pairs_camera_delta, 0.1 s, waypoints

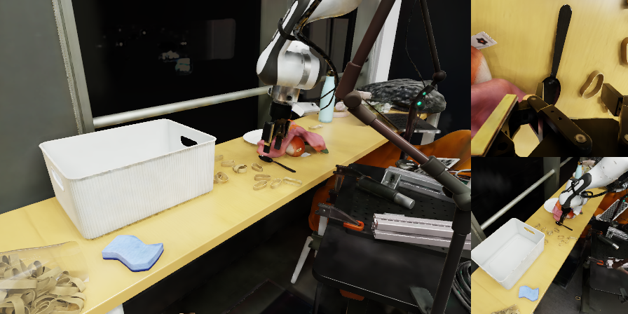R 123 -24 1041, -18 93 33, -56 18 -81, 73. Camera 430, 0 -93 -38

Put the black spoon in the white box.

position x=+22 y=+13 z=+9 rotation rx=+1.1 ry=+11.1 rz=-4.3 grip=+1
